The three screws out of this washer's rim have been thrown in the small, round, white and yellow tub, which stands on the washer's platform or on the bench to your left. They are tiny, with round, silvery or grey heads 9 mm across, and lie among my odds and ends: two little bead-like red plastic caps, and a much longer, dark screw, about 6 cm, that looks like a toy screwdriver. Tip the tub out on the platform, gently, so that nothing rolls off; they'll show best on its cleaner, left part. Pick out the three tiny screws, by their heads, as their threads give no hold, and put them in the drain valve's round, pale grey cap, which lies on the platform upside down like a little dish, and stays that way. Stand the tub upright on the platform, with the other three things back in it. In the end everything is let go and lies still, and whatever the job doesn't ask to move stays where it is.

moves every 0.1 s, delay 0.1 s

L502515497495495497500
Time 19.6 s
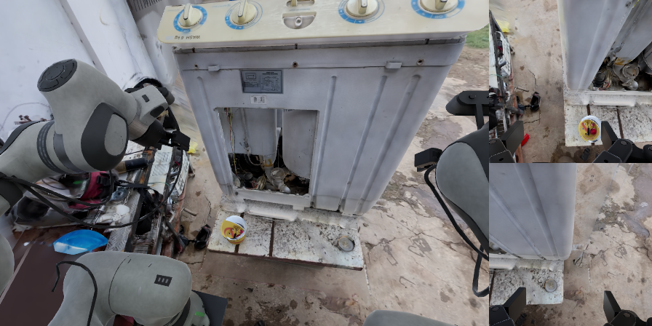C545 R597609342513587548597498476088e546565198 L434610382514587547597497477088e415564232

L505530495491491493500
L504525498493494495500
L503521499494493495492
L504526495491490493492
L503525496492493495494
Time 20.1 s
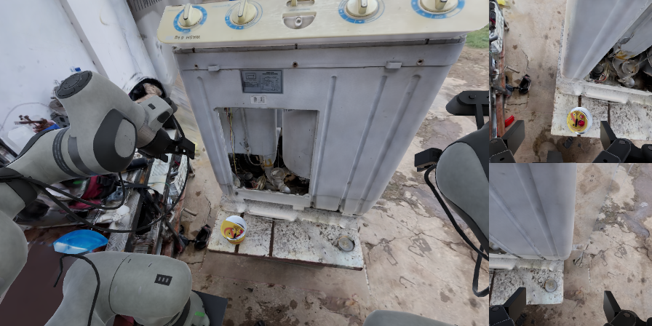C545 R597609342513587548597498476088e546565198 L436619380517590539598486489087e416561235

L504525498493493495500
L505527496491490493500
L504525496492493495500
L503524499493493495492
L505527496491490492492
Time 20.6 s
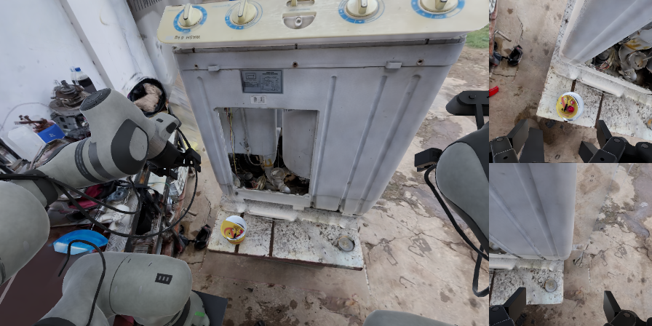C545 R597609342513587548597498476088e546565198 L438635377522594526596475509080e418553243

L504526496492493494493
L503525499493493495500
L506526496491490493500
L505525496492493494500
L504525499493493494492
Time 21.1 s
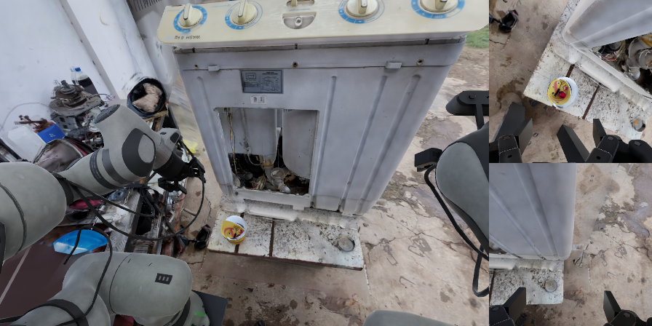C545 R597609342513587548597498476088e546565198 L440650374530595514590468529072e418547253

L507527497491490493492
L504525497492493494494
L505525498493493495500
L506526497491490492500
L504525496493493494500
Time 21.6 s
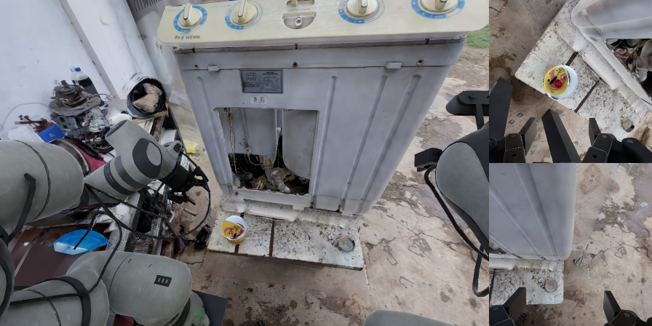C545 R597609342513587548597498476088e546565198 L443661373537593506582464545063e417541265

L504526499493493495492
L507526498491490493492e504492541
L504525497492493494494
L504526500493493494500
L507525499491490492500
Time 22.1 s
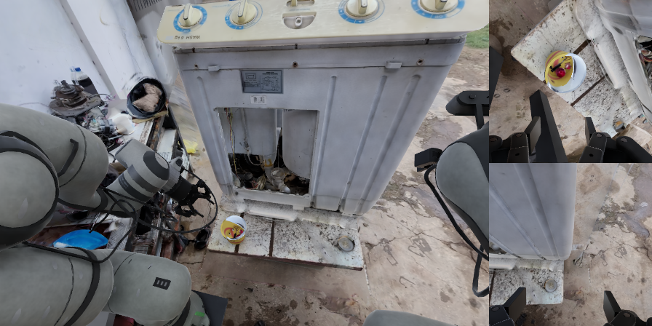C545 R597609342513587548597498476088e546565198 L445677370548588497568465565055e419537287

L504525496493493494500
L504527499493494495492
L507526499492490493492
L503526496493493494494
L504526499493493494500
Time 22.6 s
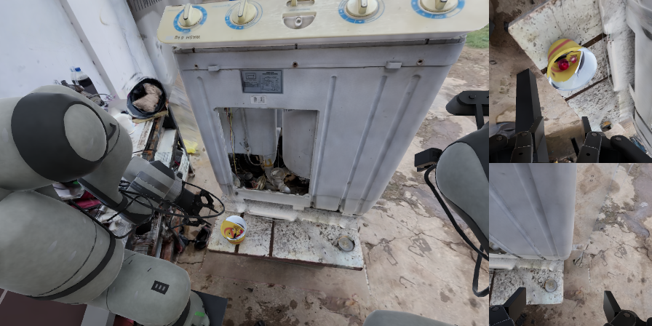C545 R597609342513587548597498476088e546565198 L447691367558581492552470580047e423538309

L507524500491490492500
L503525496493493494500
L503526499493494495492
L506520501493492494492
L504525497493493494493
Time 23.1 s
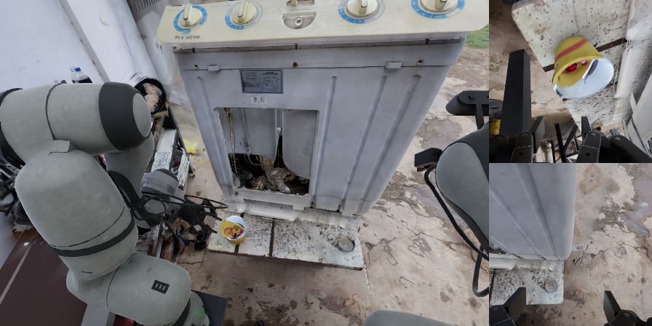C545 R597609342513587548597498476088e546565198 L450703365567573490537478590043e428545330

L502516499496496497500
L503509502497497497500
L503508500497496497500
L502513498496496497500
L502512499497497498500
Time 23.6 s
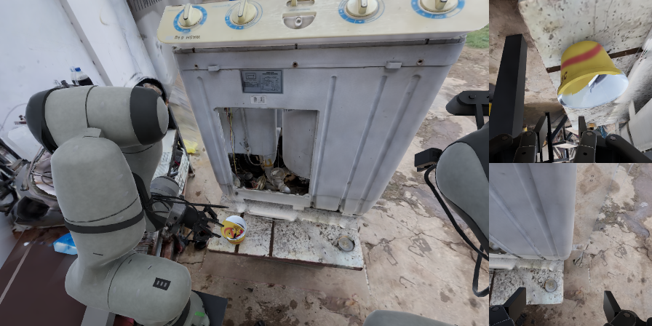C545 R597609342513587548597498476088e546565198 L451711364573568490528484595040e429553342

L503507501498498498500
L501507500498498498500
L501507500498498498500
L501508500498497498500
L502506500498498498500
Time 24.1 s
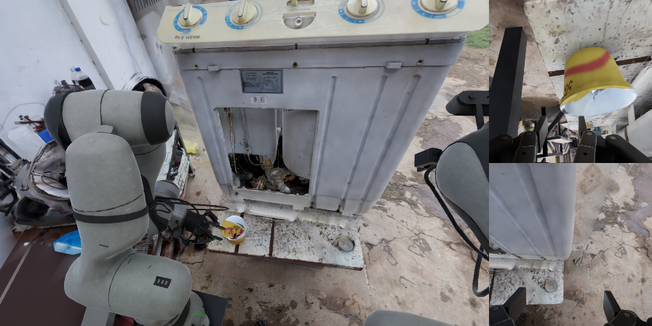C545 R597609342513587548597498476088e546565198 L452715364575565490524488596040e429558347

L501504500
hold
hold
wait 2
L509507499
L515514499
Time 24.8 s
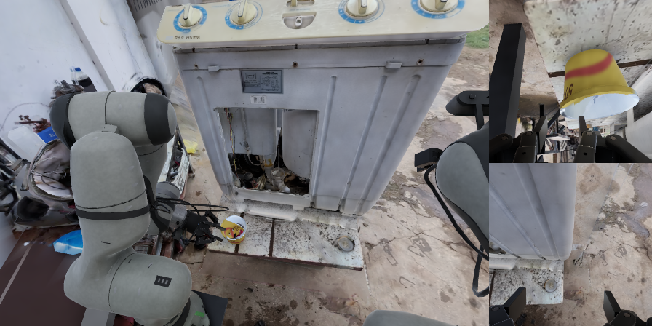C545 R597609342513587548597498476088e546565198 L452716364576564490522489597040e429560350

L515516500
L511514501
L508509502
L507509500
L506509500
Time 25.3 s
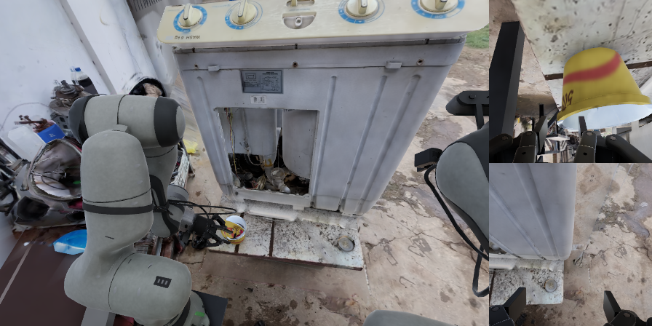C545 R597609342513587548597498476088e546565198 L459722363576564490522489597040e432564354

L505507501
L505507501
L503505501
L503505500
L504505500
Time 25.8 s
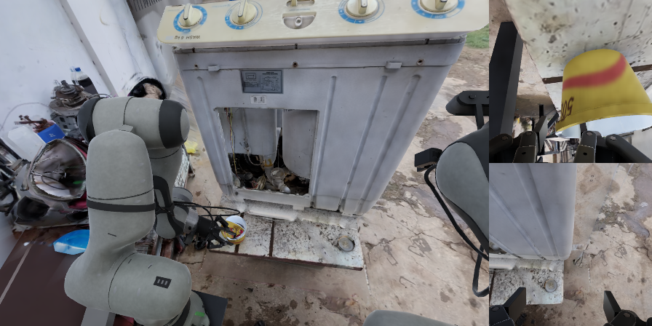C545 R597609342513587548597498476088e546565198 L461725363576564490522489597040e433567356

L504505500
L502504501501500501460
L500502501501500500460
L500501501500500500463
L500500500500500500473
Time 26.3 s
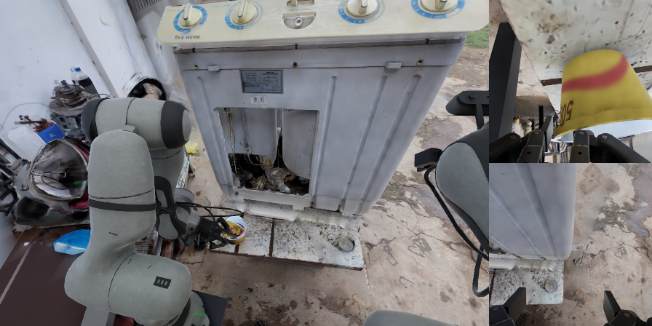C545 R597609342513587548597498476088e546565198 L462726362576564490522488597022e433568356

L500500501500500500483
L499500501500500500484
L499500501500500500484
L499500500500500500484
L500500500
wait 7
L505490499494494499490
L511480499489488497490
L514475497487487496490
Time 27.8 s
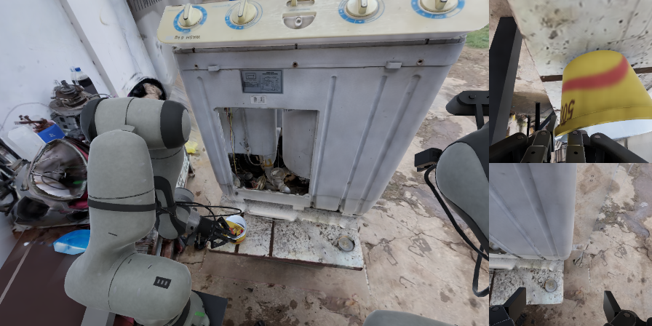C545 R597609342513587548597498476088e546565198 L464724363577563491516494599015e433567356

L515477499488487495490
L516481501488487495490
L517483501488486495490
L518484501487487496490
L518485502487487496490
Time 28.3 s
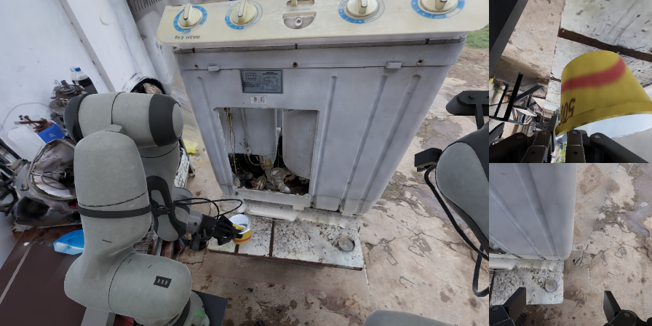C545 R597609342513587548597498476088e546565198 L471714362583555497491519598015e432561351

L519488503488487496490
L520491502488486496490
L520493503488486496490
L520494504488487495490
L520495505488487495490
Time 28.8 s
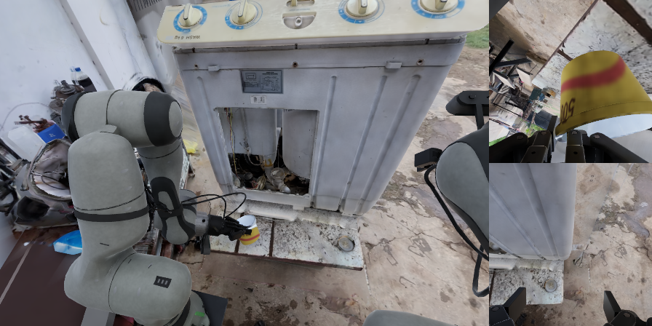C545 R597609342513587548597498476088e546565198 L481709364587550506470543585015e433559348

L520497505488487496490
L520498505487487496490
L520498505487487496490
L518500506488487496490
L517502507488487496490
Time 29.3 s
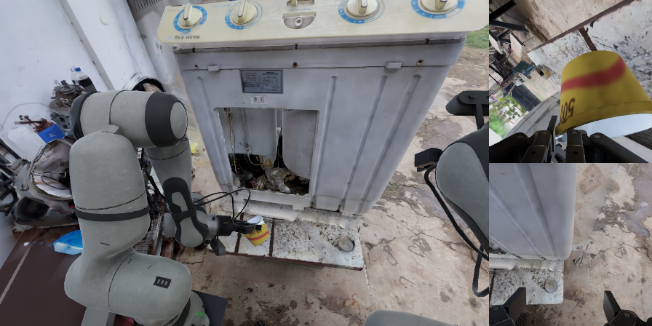C545 R597609342513587548597498476088e546565198 L491708367587546516455564562015e436560349

L513503509487487495490
L509504510487488495490
L503505511487490493490
L499505510487491490490
L495508512487492489490
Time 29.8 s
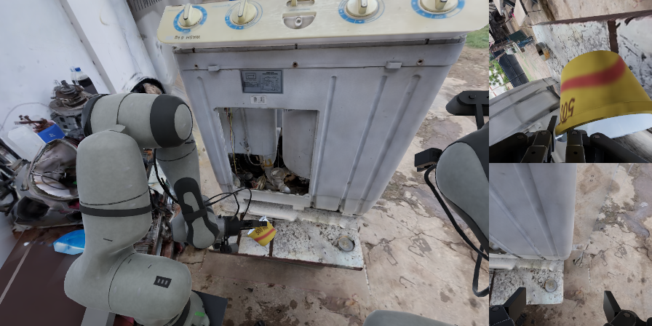C545 R597609342513587548597498476088e546565198 L495710371587543523452581533015e436564352

L493511512487493489490
L494511513487494490490
L495510512488494491490
L496506508492495494490
L499502505495497496490
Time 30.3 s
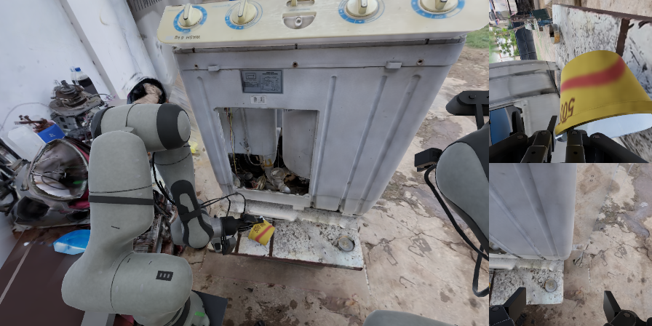C545 R597609342513587548597498476088e546565198 L492716377590534526463593506015e431574361

L500499502495498496490
L500499503495498496490
L498499503496497496490
L498499503496497496490
L499499503496498497490
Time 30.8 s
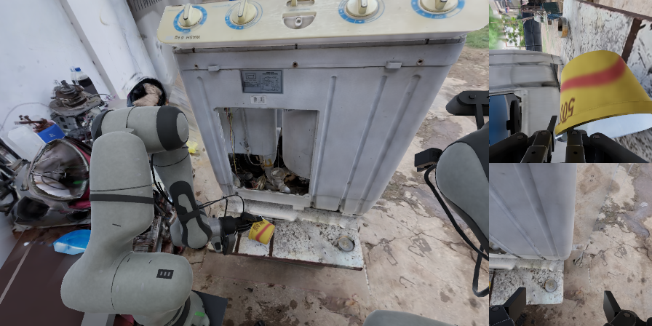C545 R597609342513587548597498476088e546565198 L491716379591531528469595496015e429577363

L500499503495498497490
R494511501498500500500 L501499503495498496490
R489522502496499501500 L501499502496497496490
R485529503495499501500 L500499503496497496490
R486527504496499501500 L500499502495497497490
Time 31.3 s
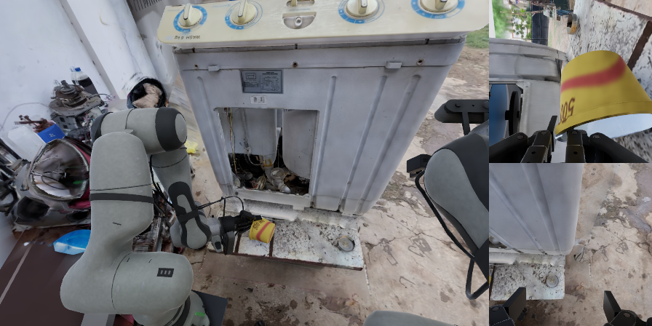C545 R594615342512589545597498477088e546564199 L491716380591528530476596485014e427578364

R486526503495500501494 L501499502495498497490
R486526504495500501494 L501499503496498496490
R486526505495499501493 L501499504496497496490
R486527504496499501500 L501499503496497496490
R486527503496500501500 L502500501496497497490
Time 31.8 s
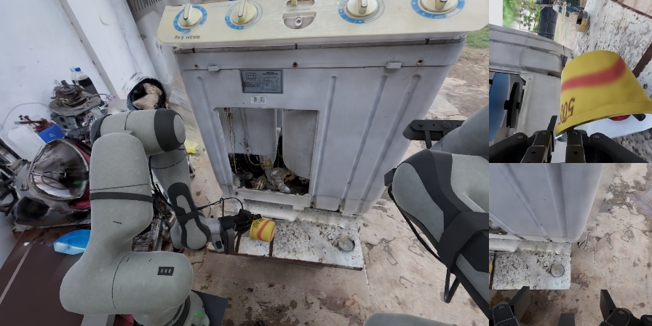C545 R587629343510593536598498479080e549558204 L491716382592525531482595475014e425580365

R486526503496500501500 L504500501496497496490
R486526504495499501500 L504500501495497496490
R486527504495499502500 L504500501495497496490
R486527504495500502494 L503500501496497497490
R486526504496499501494 L504500501496497497490
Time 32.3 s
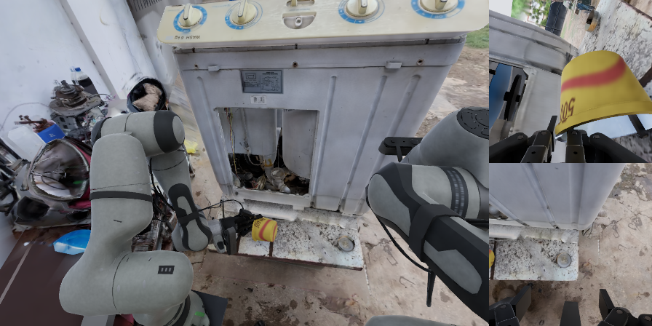C545 R580643344507596528598499480079e552551213 L492717382591523534489593466014e424582366

R486526504496499500494 L503500501496497496490
R485527503496500501500 L504500501496497496490
R485527504495500501500 L504500501496497496490
R486527504495499501500 L505501500495497497490
R486526504495499501500 L506501500495497497490
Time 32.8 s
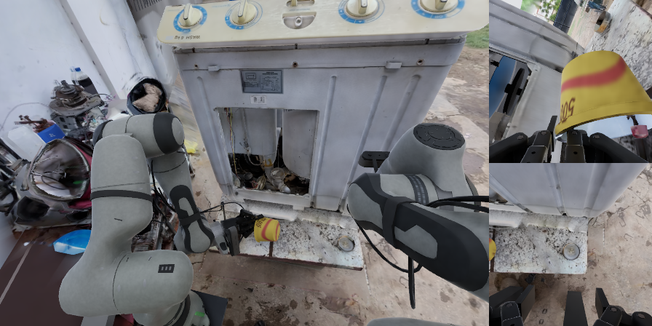C545 R572658345505598519598499482072e555543226 L493717382591520536497591458014e423585367

R486526504496500502500 L507501500496497497490
R485526504496500502494 L506501499496497497490
R486527504496499501494 L506501499495497496490
R486527504495499501494 L506501499495497496490
R486526504495499501500 L506501500496497497490
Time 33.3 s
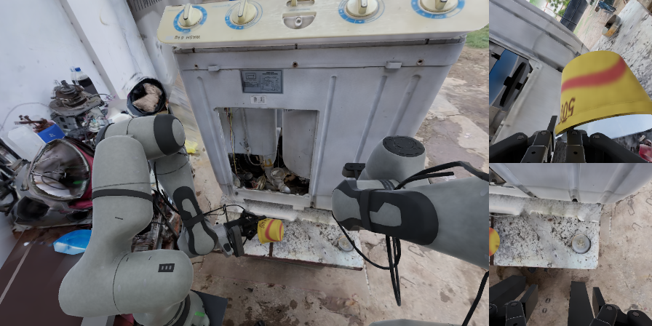C545 R565672346502599510599500483066e558538244 L496718381590519539504586449014e422587368

R486524504496500501500 L505500500496497497490
R488520504497500501500 L503499500496498497490
R491516503497500501500 L502498500497498497490
R495508503 L501498501
R495507502 L500495500497498497490
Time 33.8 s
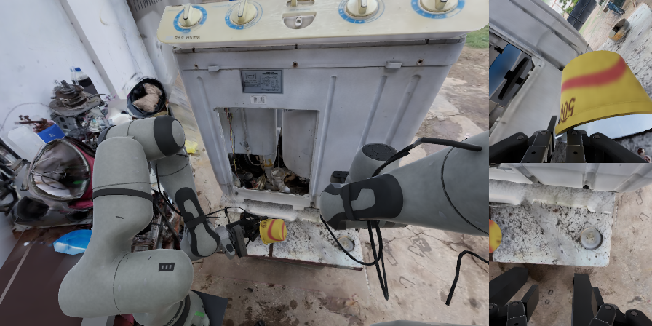C545 R560682347500600503599500484064e559536260 L498718381590517541510582443014e421589369

R495508501499499500500 L499493501496497497490
R494510500 L498492501496497497490
R496508502499500501500 L498492501497497497490
R496506502499500501500 L499493501497498497490
R496506501 L499493501497498498490
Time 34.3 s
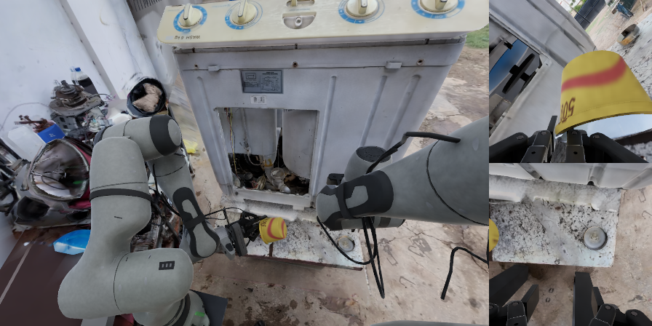C545 R558686348500600502599500485064e559537266 L497716381589516544517577438014e420588368

R496507502499500500500 L499493500497498498490
R497506501 L499494500498498498490
R498503501 L500497500
L500498501
hold
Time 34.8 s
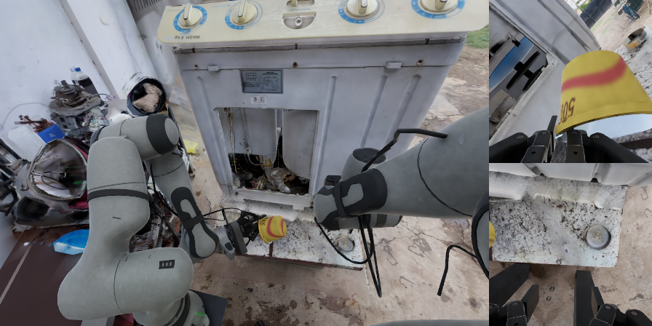C545 R557689348499600500599501485064e560537269 L496715381588515545520574436014e418587368

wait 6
L497494498507504503490
L494488496513508505490
L490485495515510505490
L491485495516510505490
L492489493516509504490
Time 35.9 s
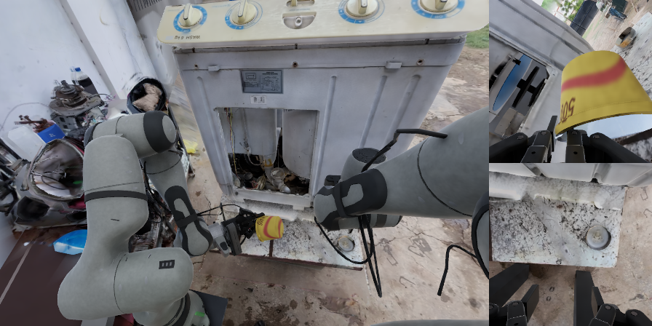C545 R557688348500600500599500485064e559537269 L495710380591513539511585448014e418583366

L491490493515509504490
L490492493515510505490
L489492494516510505490
L490494494515510505490
L489496493515509505490
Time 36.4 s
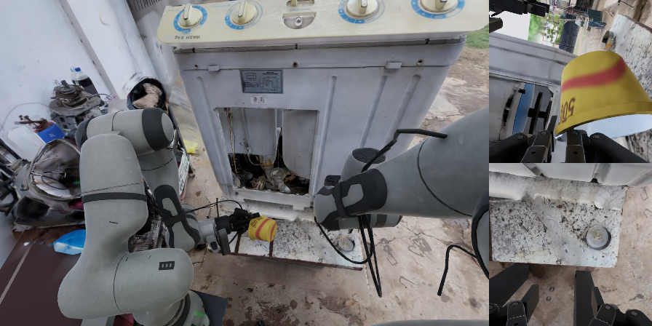C545 R557688348500600500599500485064e559537269 L489705376596511525495597478014e418579364

L488497493516509505490
L488498493516510505490
L488501492515510505490
L487502493515509506490
L487501493516509506490
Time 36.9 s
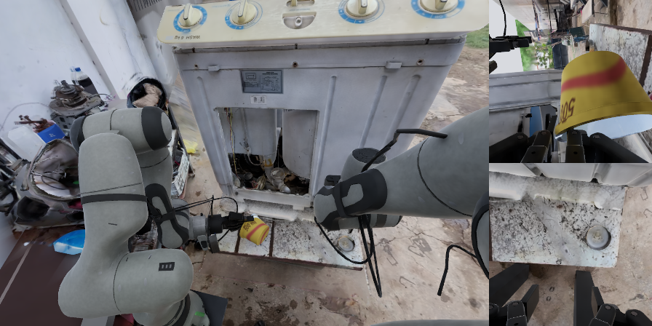C545 R557688348500600500599500485064e559537269 L483705373598513512485598510014e418576362

L487500493515510505490
L486498493515510505490
L486496493515509505490
L485494493516509506490
L486495493516510506490
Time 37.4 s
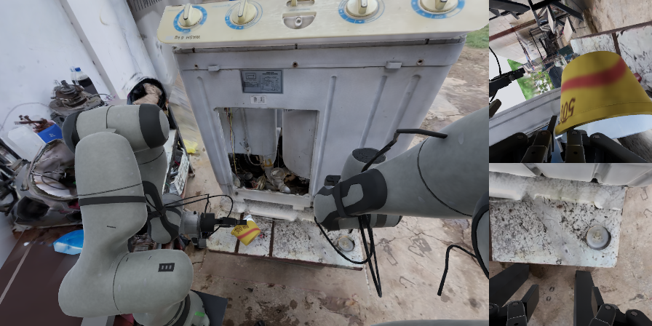C545 R557688348500600500599500485064e559537269 L476704369598520501482589542014e418572360

L485497493515510506490
L485498493515509505490
R488505503499500500493 L484499494515509505490
R475511506499500500493 L484500494515509505490
R467515509500500500491 L484501495516509506490
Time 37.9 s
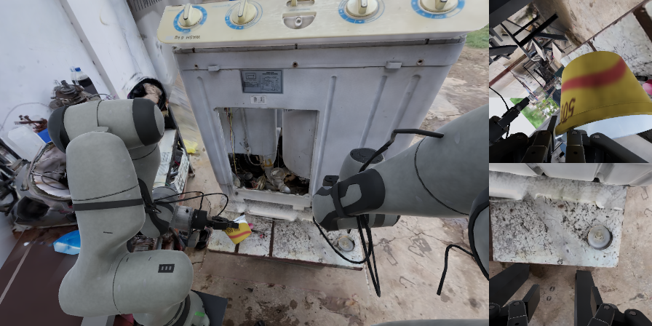C545 R554690349500600500599500485059e559537271 L468703366595530491484571569014e418566355

R470515508 L484502495516509506490
R472513507500500500494 L483503496515509506490
R470513508 L483504497515509505490
R470514508500500500495 L483507497516509505490
R471514508 L484508497516509505490
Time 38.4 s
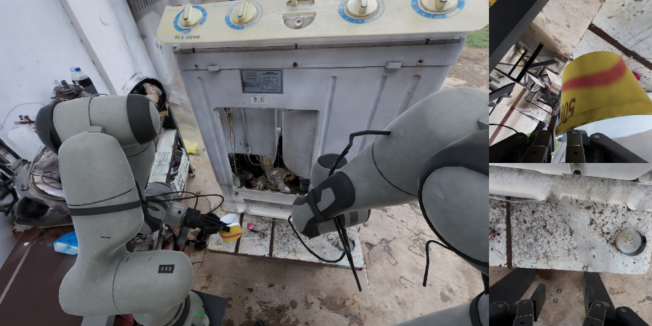C545 R538697353500600500599500485049e557541284 L459705365590542487493545589014e418562352

R471514507500500500494 L485510497515509506490
R470514508 L486512498515509506490
R471514508500500500494 L488515499516509506490
R471514508 L490517499516509505490
R472514508500500500495 L491520500515509505490
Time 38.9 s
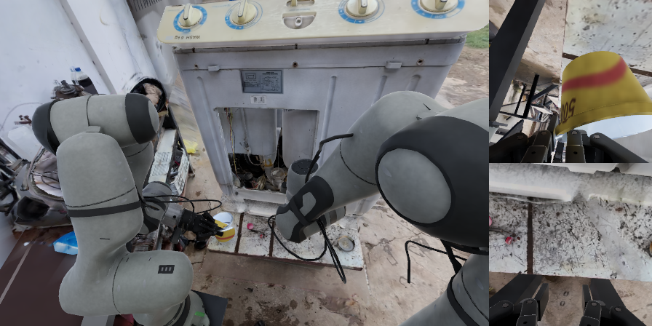C545 R522704357499600500599501485041e552546296 L451712364583554486506516599014e418561351

R472514508 L492523501515509505490
R472514509500501500494 L494525503516509506490
R471514509 L495526503516508506490
R471514508500500499493 L498519502509504503490
R472514508 L500511501
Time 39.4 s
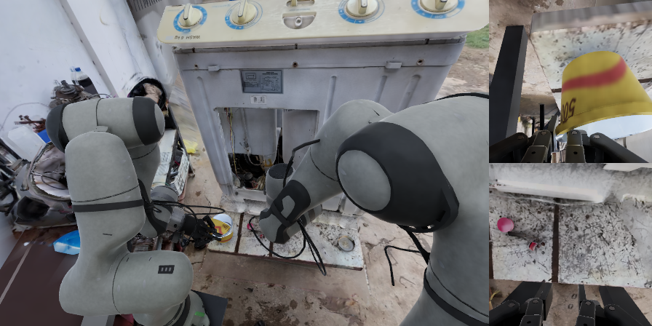C545 R506711361499600500599501484033e545553305 L448724364576564490522490597014e419565354

R475513508500500499494 L499504503
R479511507 L499502503
R484509506 L500502502
R492504503 L500502501
R494503503 L500502501500500501518
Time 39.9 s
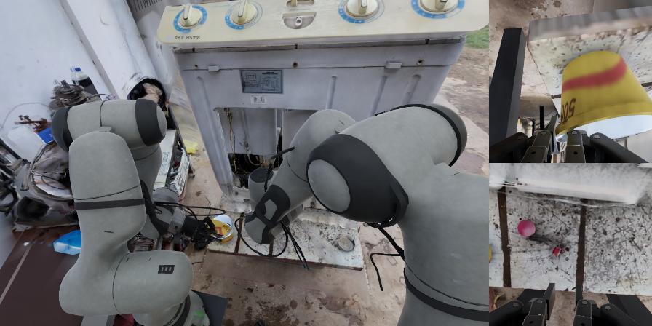C545 R494717364499600500599501485027e538559310 L448725364576564490522488597014e419567356

R494504503 L500502501500500501518
R491505503 L500502501500500501518
R493505502 L500501501500500500509
R496503502
R496503503
